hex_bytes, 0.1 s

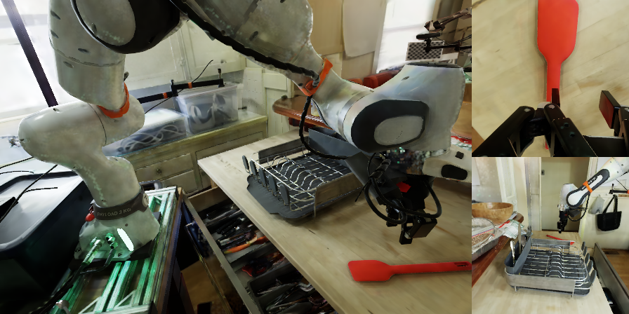R 310 405 385, 4 100 2, 4 -2 100, 44. Camera 503, -5 43 90, 99 12 0

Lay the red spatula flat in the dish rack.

7EE7F18467FB8067F87C4
